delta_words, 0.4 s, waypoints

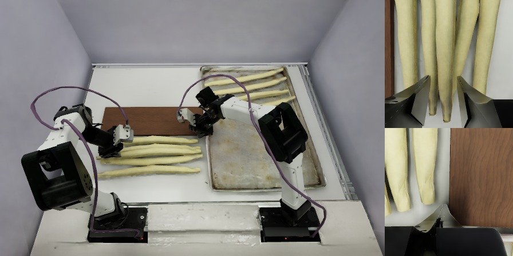R 33 839 443, -53 84 -7, -4 5 100, 0. L -277 778 348, 56 82 9, 17 0 -99, 38. Camera 859, 1 87 50, 100 -1 0

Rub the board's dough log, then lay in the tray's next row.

R left 10 up 3 away 23 tipaway 2 tipleft 2 open 1 L close 1
